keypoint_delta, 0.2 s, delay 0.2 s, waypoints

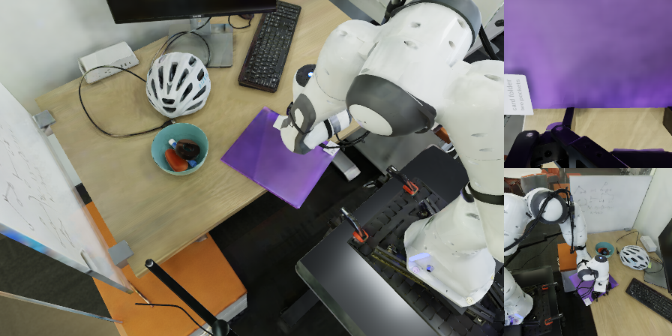R 192 982 654, 15 97 20, -82 1 58, 88. Camera 987, 1 89 46, 100 -1 0

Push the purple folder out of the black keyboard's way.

R466503477501498496508498505
